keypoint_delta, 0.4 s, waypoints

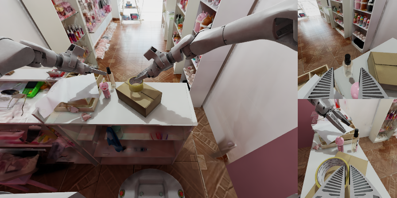R -69 452 581, -72 67 20, 27 0 96, 11. L -306 444 639, 40 67 63, 84 0 -54, 75. Base. Head 0 48. Camera 624, 0 74 67, 100 0 0

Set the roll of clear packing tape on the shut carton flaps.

R499520500502500511496500489 L500500500504500498496500503 B500500500 E500500
